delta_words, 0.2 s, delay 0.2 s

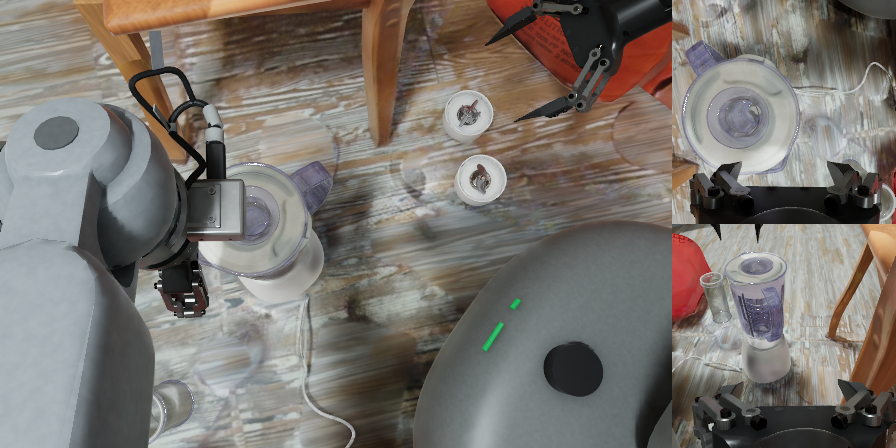R 190 617 286, -74 64 -22, -28 0 96, 96. L -142 622 85, 0 100 0, 5 0 -100, 86. Camera 1007, 0 98 19, 100 0 0

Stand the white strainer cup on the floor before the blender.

R right 0 tipaway 0 open 1 L left 57 down 32 near 75 ccw 4 open 11
